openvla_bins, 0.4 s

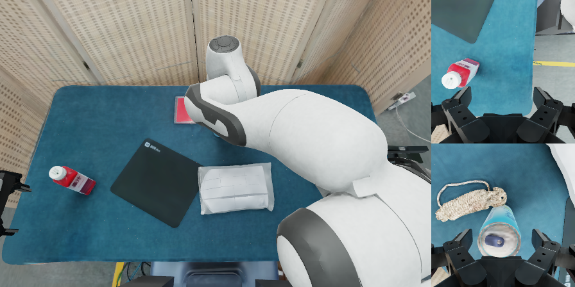R 18 -99 830, 0 39 92, -51 79 -34, 80. L -456 155 543, 0 40 92, -2 92 -40, 85. Camera 860, 0 -40 -92

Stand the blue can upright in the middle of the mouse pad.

128 129 131 128 128 128 242 128 128 128 128 128 128 255
